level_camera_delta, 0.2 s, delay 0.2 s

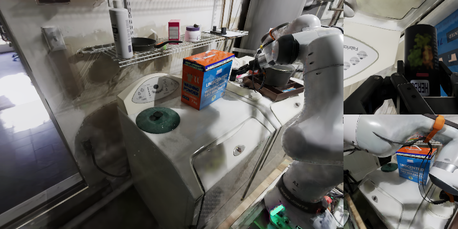R 439 433 1111, -72 56 41, -49 0 -87, 42. Camera 562, 1 58 81, 100 -1 0

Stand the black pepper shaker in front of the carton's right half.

R502497414501497502459
